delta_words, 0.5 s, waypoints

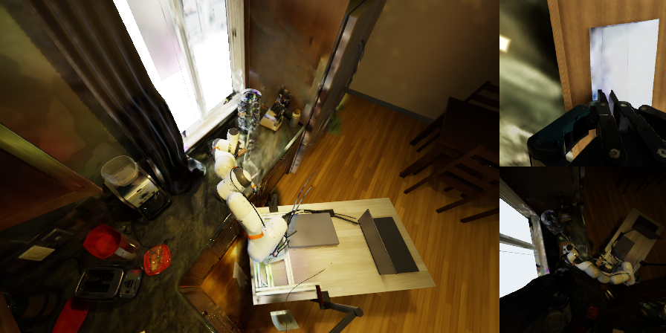R -141 1250 938, -11 98 18, -57 -21 79, 9. Camera 1267, 0 84 54, 100 0 0

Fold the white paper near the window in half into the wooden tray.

R left 1 up 1 near 3 tipleft 2 close 9
